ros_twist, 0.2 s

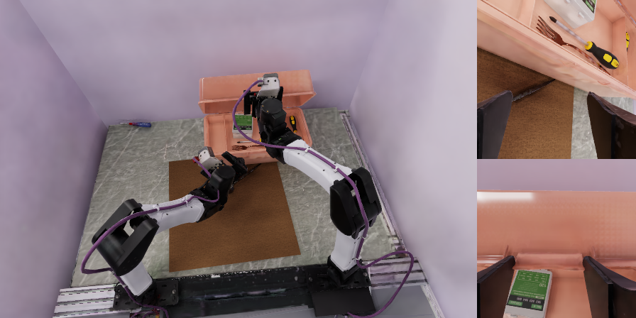R 537 -104 323, 100 3 1, 3 -100 1, 67. L 381 1 146, 93 -15 -33, 11 -74 67, 74. Camera -117 5 946, 55 -3 -84, -8 -100 -2

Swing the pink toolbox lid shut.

right_twist: {linear: {x: -0.101, y: -0.001, z: -0.087}, angular: {x: 0.00, y: 0.01, z: 0.02}}
right_gripper: {position: 0.050}
left_twist: {linear: {x: 0.013, y: 0.003, z: -0.022}, angular: {x: -0.43, y: -0.01, z: 0.01}}
left_gripper: {position: 0.067}
